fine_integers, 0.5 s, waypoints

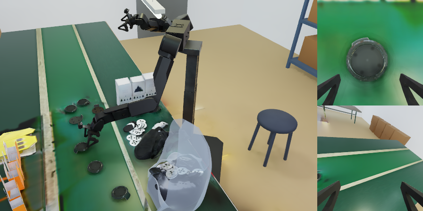R 581 -202 530, 96 0 -29, 9 -95 30, 99. L 547 583 51, 46 34 -82, 58 -82 -1, 99. Base. Camera -200 1735 1205, 20 -80 -56, -97 -25 0
58142,-20164,52993,23516,3847,17444,9894,54719,58267,5137,-26976,-8545,-8461,9876,0,0,0

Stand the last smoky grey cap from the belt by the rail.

58143,-20174,53020,23513,3839,17452,9883,55819,59500,3146,-26949,-8473,-8702,9999,-30,-7,3
